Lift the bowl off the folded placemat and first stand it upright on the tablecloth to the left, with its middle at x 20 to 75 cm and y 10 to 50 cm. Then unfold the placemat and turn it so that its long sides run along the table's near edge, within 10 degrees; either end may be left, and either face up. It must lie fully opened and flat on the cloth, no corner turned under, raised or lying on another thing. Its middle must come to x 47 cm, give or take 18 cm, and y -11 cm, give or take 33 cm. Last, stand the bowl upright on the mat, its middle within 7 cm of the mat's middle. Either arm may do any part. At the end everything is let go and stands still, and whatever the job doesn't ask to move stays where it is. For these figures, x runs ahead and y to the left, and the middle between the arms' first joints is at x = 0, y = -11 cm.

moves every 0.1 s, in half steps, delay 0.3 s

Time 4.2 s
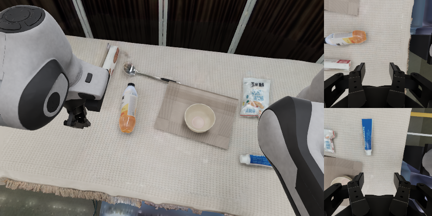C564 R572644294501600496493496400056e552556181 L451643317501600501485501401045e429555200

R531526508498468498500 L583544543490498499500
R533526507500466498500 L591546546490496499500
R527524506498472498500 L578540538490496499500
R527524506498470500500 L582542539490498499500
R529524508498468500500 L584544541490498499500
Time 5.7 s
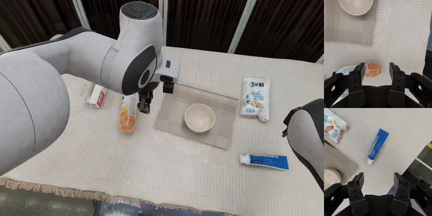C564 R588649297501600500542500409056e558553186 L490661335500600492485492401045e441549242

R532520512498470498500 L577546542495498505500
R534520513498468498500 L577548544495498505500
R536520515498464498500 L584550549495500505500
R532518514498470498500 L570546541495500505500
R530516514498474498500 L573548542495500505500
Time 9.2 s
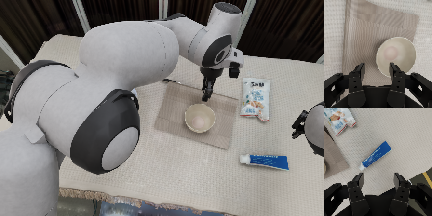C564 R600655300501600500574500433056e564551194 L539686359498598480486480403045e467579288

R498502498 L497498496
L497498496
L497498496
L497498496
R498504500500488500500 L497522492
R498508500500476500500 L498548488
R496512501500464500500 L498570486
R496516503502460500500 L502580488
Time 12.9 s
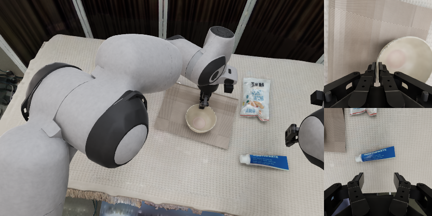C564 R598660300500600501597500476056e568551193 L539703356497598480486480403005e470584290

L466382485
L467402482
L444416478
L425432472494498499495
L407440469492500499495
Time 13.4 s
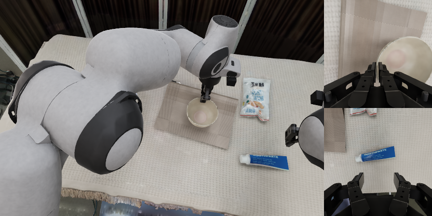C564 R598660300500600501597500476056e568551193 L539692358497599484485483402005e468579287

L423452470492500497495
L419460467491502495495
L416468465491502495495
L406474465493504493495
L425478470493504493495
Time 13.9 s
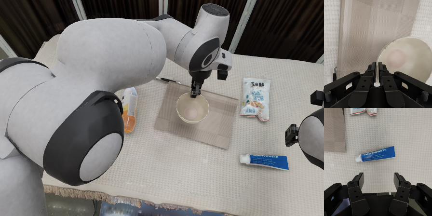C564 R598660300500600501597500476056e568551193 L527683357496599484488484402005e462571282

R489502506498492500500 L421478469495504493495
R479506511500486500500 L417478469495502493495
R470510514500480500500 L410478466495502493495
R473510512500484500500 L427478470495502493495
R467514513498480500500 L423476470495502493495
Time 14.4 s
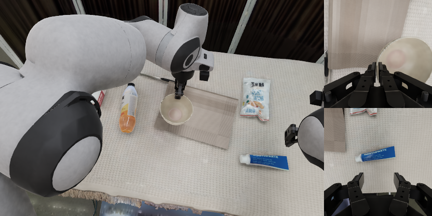C564 R598661300500600501598500478056e568551194 L513682355495598483488482402005e456565278

R460516516498476502500 L421476471495504491495
R452520519500470502500 L411478468497504490495
R460516516500476502500 L429478472497504490495
R456518514500476502500 L425480470497502492495
R454518515500474502500 L423478468497502492495
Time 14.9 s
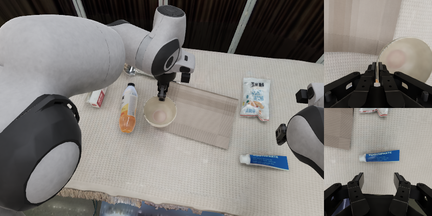C564 R593662303501600500600499491056e569551197 L498682353495598482488482402005e451560273

R448520517501470504500 L415480470497502492495
R457516512501476504500 L432480473497502492495
R455518512499476504500 L427480472497502492495
R452518515499474504500 L425480472497502490495
R446520518499472504500 L415480471497504490495
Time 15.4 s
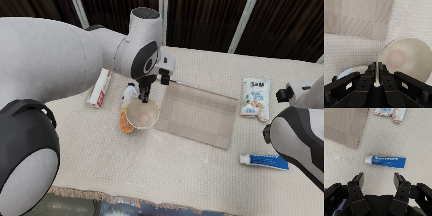C564 R587665306502600501600498507056e570550200 L485682351494598482488482402005e447557269

R454516515501478506500 L434482473497502490495
R452516515499478506500 L430482474497502492495
R450516515499476506500 L427482472499502492495
R444518518499472506500 L417482471499504492495
R454514517499478506500 L434482475499504492495
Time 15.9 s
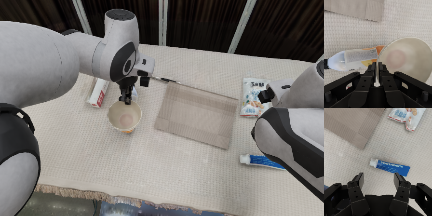C564 R579668310503600500597497526056e570549205 L468682349495598482488481403005e442554264

R452516517499478506500 L428480474499502492495
R450516519499476506500 L426480474499502492495
R445518524501472506500 L416482473499504494495
R454514521501480504500 L432484477499504494495
R452518521501478504500 L428484476499504494495
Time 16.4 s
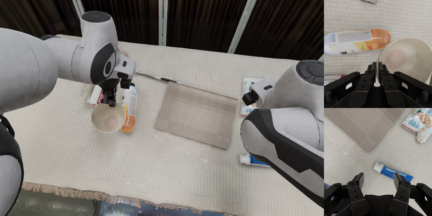C564 R572672312502600501591498542056e570549210 L454682347496598481488481403005e439553260

R449520523501476504500 L422484477499504496495
R443524526501472504500 L412484476499504496495
R455518523500480502500 L428484478499506496495
R453522523500480502500 L422484479499506496495
R451526525502478502500 L420484477500506498495
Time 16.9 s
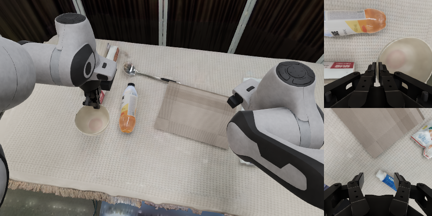C564 R565675315502600502582497557056e568549215 L441681344497598481488481403005e436552258

R443530528502474502500 L410484476500506498495
R452526521502480502500 L426484478
R450530521502480500500 L424484478
R451534525506478497500 L420486477502506498495
R445540528508474497500 L412488476502506498495
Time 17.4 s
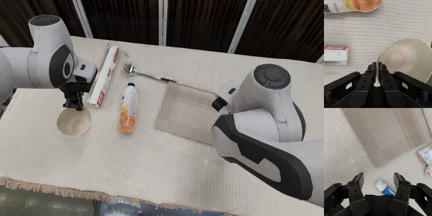C564 R557680319504600505572494570056e564549222 L426681343497598480488480403005e433551256

R457532522506480497500 L428488478
R456538520505480495500 L428500478
R459542522509478495500 L428510478500506498495
R454548529513476492500 L420522477500506498495
R465538521509482493500 L437520481498506498495
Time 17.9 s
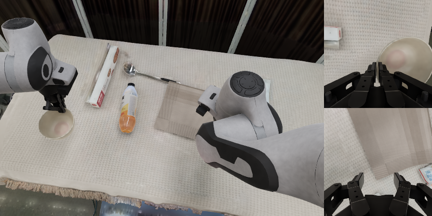C564 R548686323505599510560489579056e559549230 L411682341497598481489481403005e430551256

R462544519509482493500 L445542485497506496495
R461546522511484492500 L458562492497506496495
R457544526515484492500 L463576495498506498495
R461540524511488494500 L469570494496504499495
R465538523511490494500 L475562495495504497495
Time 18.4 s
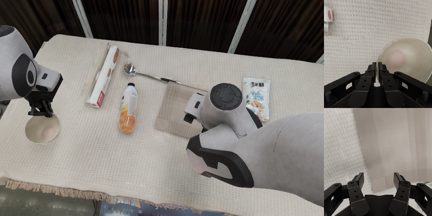C564 R541694326507598517546481587056e553552238 L400685338497598482488482402005e428552257

R473534526509492495500 L479550497495504497495
R477528525509494495500 L482538501497504496495
R481524525510496497500 L484530502497504496495
R483520523508496497500 L484524502499504496495
R491512519506500499500 L486520504499504496495
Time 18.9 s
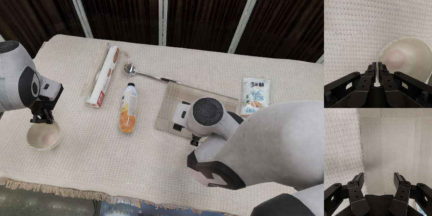C564 R534701328509596525534473590056e546555246 L396697337497598481488481403005e426555265

R496504515 L488520504499504496495
R500498512504506499500 L490520503497504494495
R502494512504506501500 L492522503497504494495
R501494510504508501500 L492518503497504494495
R499496508502508502500 L493514505499502494540
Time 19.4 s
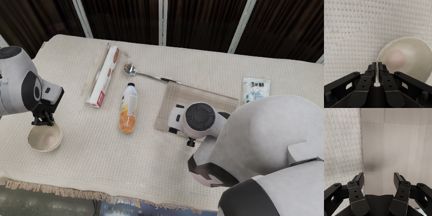C564 R531705330509596528528471591056e541558250 L395701337496598482488482402005e426556269

R499496506502506502500 L493508505499502494540
R499498504 L493504507499502494540
L495502507499502494528
L495502507499502494517
L497502505497502494505
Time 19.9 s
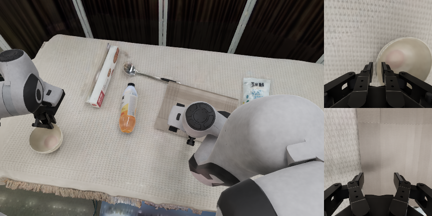C564 R531704331510595529531469590056e541558250 L394704336496598482487481403023e425558271

L501504504
L504504501
L506502501
L506500499
L502498498
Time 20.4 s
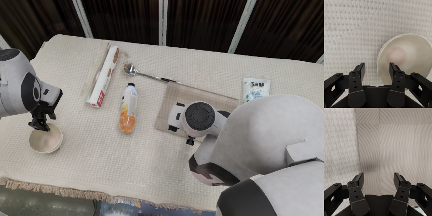C564 R531704331510595529531469590056e541558250 L393704337498598482486481403045e424558271

L500496498
L500496498
L500496498
L500496498
L500496498
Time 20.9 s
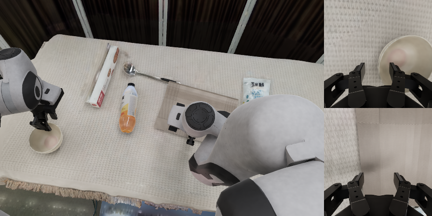C564 R531704331510595529531469590056e541558250 L394705337498598480485480403045e424558272

L500496498
L500496498
L500496498
L500496498
L500496498
L500496498
L500496498
L500496498
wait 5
L501502496
L501502496
R499514494500498500500
R498530488500496500500
R496542484500494500500
R495548480
R498538482
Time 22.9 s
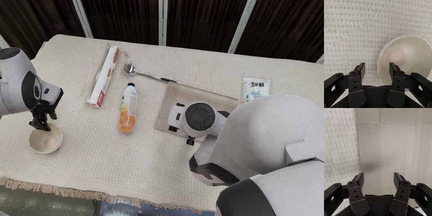C564 R531704331509595530531469590056e540558250 L394704337498598480485480403045e424558272

R498530488
R499524494
R500520500
R500520502
R500522502
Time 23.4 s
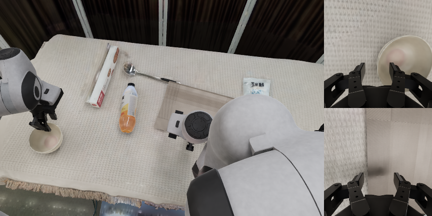C564 R531711329509595530528469591056e534562254 L394704337498598480486480403045e424558272

R498522502
R498518502
R498520502
R498524502
R498522502
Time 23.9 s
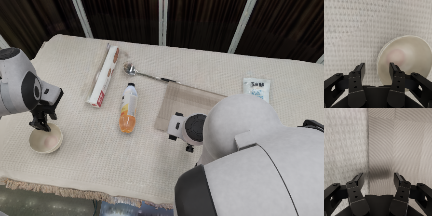C564 R531714328508595530527469591056e531565257 L394704337498598480486480403045e424558271

R499518504
R501512504
R500508502
R500506502
R500504502
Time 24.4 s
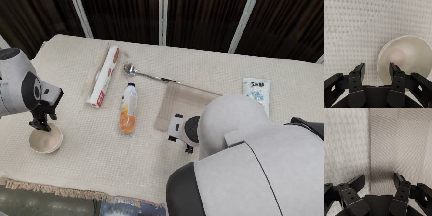C564 R531717328508595530527469591056e529567258 L394704337498598481486480403045e424558271

R500504502
R498504502
hold
hold
hold
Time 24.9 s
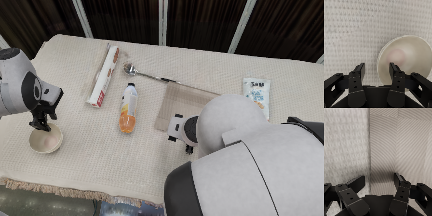C564 R531717328509595530528469591056e528567258 L394704337498598481486481403045e424558271

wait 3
R500502500
R500506500
R500504500
R500504500
R500502502
hold
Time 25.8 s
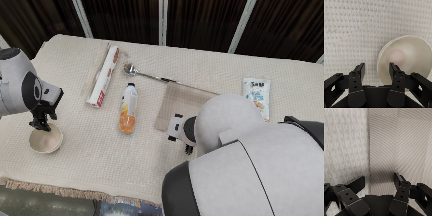C564 R531718329509595530528469591056e527568259 L394704337498598481485480403045e424558271

R501498504500500500492
R501498506500500500492
R503496506500500500489
R502498502
R504498501498500498492
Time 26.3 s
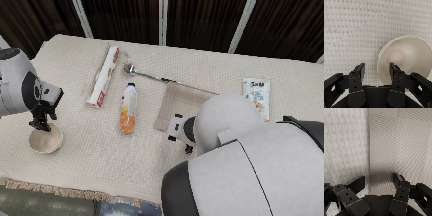C564 R531718329509595530528469591055e527568259 L394704337498598481485480403045e424558271

R504498499
R504498499496500499493
R506498497
R506498497496500499493
R505498495496498499495
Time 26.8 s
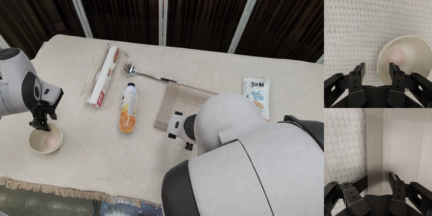C564 R531717331509595531528468590039e527568259 L394704337498598481485480403045e424558271

R505496495496498499491
R505496493496498499495
R505494495496498499490
R505494491494496499495
R505492491496496499489
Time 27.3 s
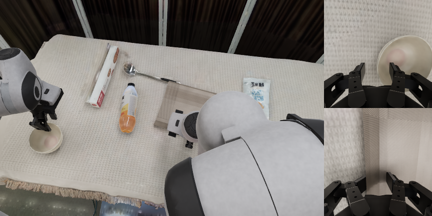C564 R531716333509595532529467590029e528568260 L394704337498598481485480403045e424558271

R507488489496496499494
R507484489496496499489
R506482487495496497494
R506480485495496497490
R508480483495496497495
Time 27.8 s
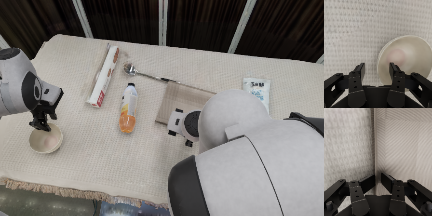C564 R531716333508595531530468590015e529568260 L394704337498598481485480403045e424558271

R508480483496496499491
R508480483496494499493
R508480483496494499500
R508480485496496499500
R510480484496496499500
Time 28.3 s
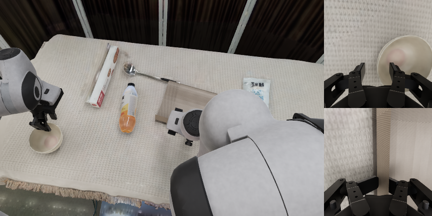C564 R531716333509595531530468590002e530567259 L394704337498598481486480403045e424558271

R510480484496496499500
R510480484496496499500
R508480485
R507482489
R503484492
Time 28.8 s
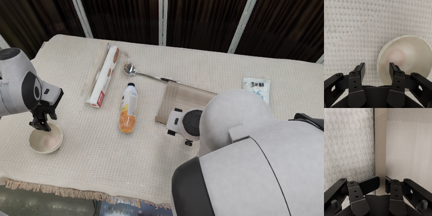C564 R531716333509595530529468590000e531567259 L394704337498598481485480403045e424558271

R499492496
hold
R496504503
R497506505
R499506504
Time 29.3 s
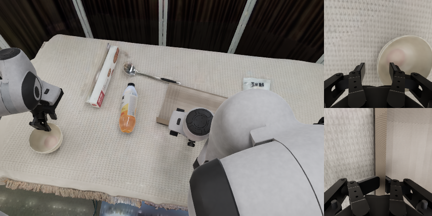C564 R532713331509595529528469591000e535564257 L394704337498598481485480403045e424558271

R499506504
R499506504
R499506504
R499506504
R499506504
R502480512496500501500
R502470514
R506434525490500503500
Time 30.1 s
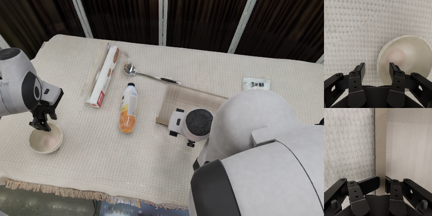C564 R532712331509595529528470591000e535563257 L394704337498598481485480403045e424558271

R513388535487500506500
R514392528489500508500
R518362530485500508500
R522348525483500508500
R518338526477500509500
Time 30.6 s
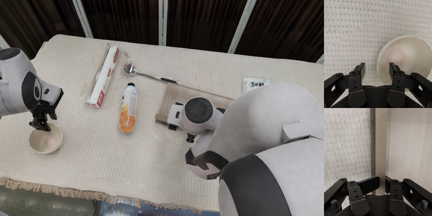C564 R531708334508597523528475593000e544561256 L394704337498598481485480403045e424558271

R512330529477500509500
R510328529477500509500
R508330525479502511500
R503334522481502511500
R500336514485504510500
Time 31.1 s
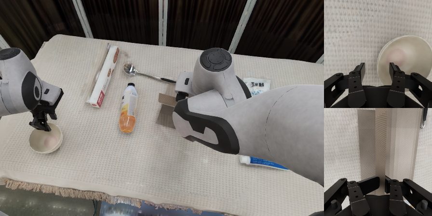C564 R535681341505599511529488595000e553553242 L394704337498598481485480403045e424558271

R497336508489506510500
R488336500493512511500
R481336493497518510500
R465368483499532510500
R450402475499544508500
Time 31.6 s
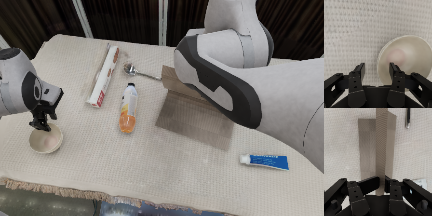C564 R537651346504600501533498594000e554550233 L394704337498598481485480403045e424558271

R437442470499552508500
R431470469499556508500
R429486470499558508500
R431490467499558508500
R432490465499558508500
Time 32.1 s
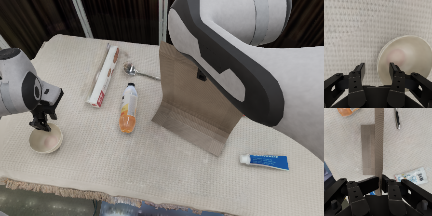C564 R532631345503600501553498585000e554549228 L394704337498598480485480403045e424558272

R434490465499558508500
R434490465499558508500
R436490462499558508500
R436490462499558508500
R436488462499558508500
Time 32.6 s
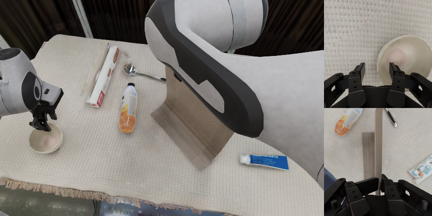C564 R521631342503600501579497561000e552549228 L394704337498598480485480403045e424558272

R436488462499558508500
R436488462499558508500
R436488462499560508500
R436488462497560508500
R432488461497558508500
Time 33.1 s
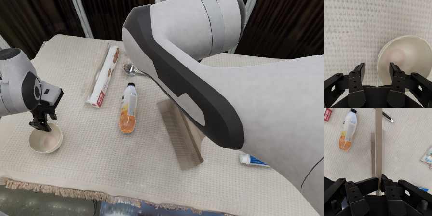C564 R512631339503600502595497532000e551549227 L394704337498598480485480403045e424558272

R428488462497558506500
R422486462499552506500
R422488464497544506500
R429488468497536506500
R448490475497524506500
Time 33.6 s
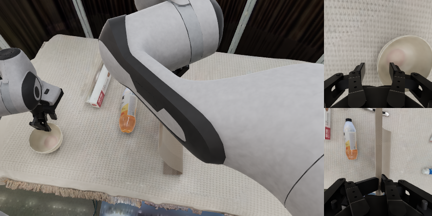C564 R500631335503600502600497493000e550549226 L394704337498598480485480403045e424558272

R457494480495514507500
R461494483495508507500
R462496485495506507500
R459496483495506507500
R459496483495504507500
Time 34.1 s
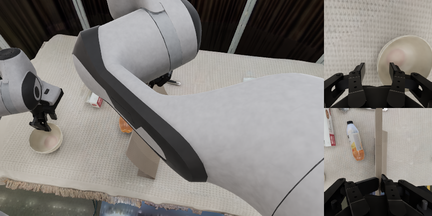C564 R491630331503600503597498476000e548549226 L394704337498598480485480403045e424558272

R461494483495504507500
R462494485495504507500
R464494485495504507500
R470494486495504505500
R474496487495502505500
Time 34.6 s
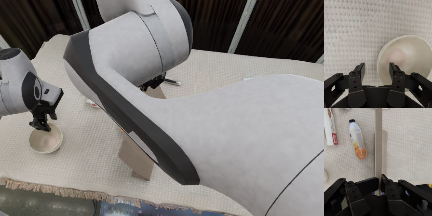C564 R487630329502600503597498475000e548549226 L394704337498598480485480403045e424558272

R480496489495502505500
R482496490495502505500
R484494490495502505500
R484494490495502505500
R485494492497502505500
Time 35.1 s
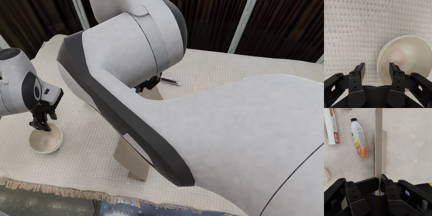C564 R485630329502600502597498474000e548549227 L394704337498598480485480403045e424558272

R487496494
R494498497
hold
hold
hold
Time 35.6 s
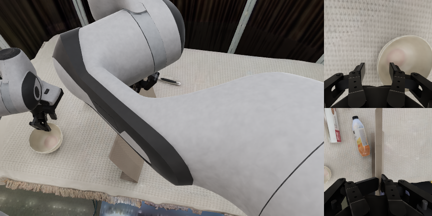C564 R483629328501600501597500474000e547549227 L394704337498598481485480403045e424558272

hold
hold
hold
R495502511
R488502518
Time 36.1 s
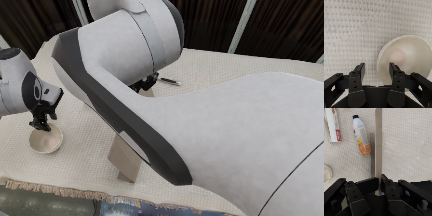C564 R483629328500600500596500474000e547550228 L394704337498598481485480403045e424558272

R482504527
R478506531
R476506534
R477506536
R484506531
R495504523
R514506512503498495500
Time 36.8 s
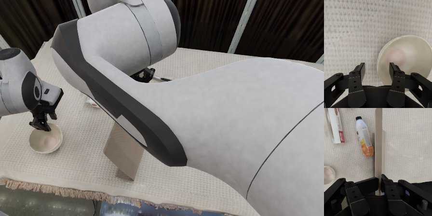C564 R480630331498600499596502473000e546550232 L394704337498598480485480403045e424558272

R531506504506498497500
R560512494506498501500
R585520484509498505500
R590522477509496507500
R597530470509496509500
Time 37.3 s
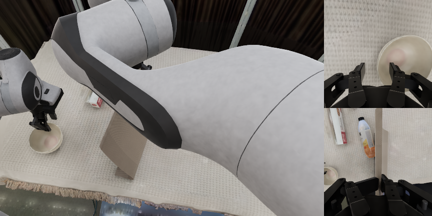C564 R478631334497600498596502472000e546551236 L394704337498598480485480403045e424558272

R594538465512496510500
R594548463512496512500
R594558463512496512500
R592564463512496512500
R590566463512496512500
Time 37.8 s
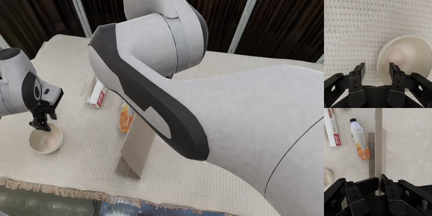C564 R491637333492600499595507471000e549549228 L394704337498598480485480403045e424558272

R572552470511496509500
R571550470511496509500
R571552470512494510500
R577558471512494512500
R569548472511496509500
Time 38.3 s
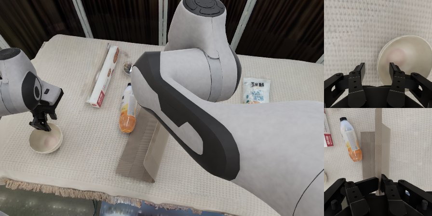C564 R505648328484599501594516471000e552548221 L394704337498598480485480403045e424558272

R573550472511496509500
R573550472511496509500
R578556469514496510500
R569546472511496507500
R571550470511496507500
